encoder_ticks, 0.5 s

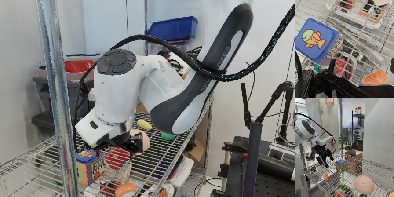R joints 40 40 -23 -111 -34 154 -63, 637 149 108, 31 -38 -87, -88 -47 -11, 88. Camera 305 617 469, 41 -85 -31, -90 -44 0
2505,2502,1791,786,1660,3795,1336,88

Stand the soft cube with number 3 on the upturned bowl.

2270,2598,1975,1044,1924,3634,1188,88
